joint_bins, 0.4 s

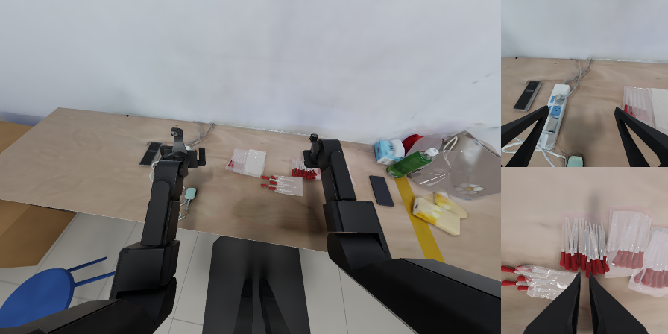R joints -15 5 0 -81 -5 1 86, 549 -237 85, 17 -1 -99, 0 -100 1, 12. L joints -2 -10 2 105 2 0 -47, 552 274 197, 84 9 -54, 3 -99 -13, 99. Torso joints 16. Base. Camera 219 25 643, 50 1 -87, 1 -100 -1

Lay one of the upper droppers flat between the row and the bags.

95 115 137 187 138 120 122 30 128 128 128 128 128 128 128 252 128 128 128 128
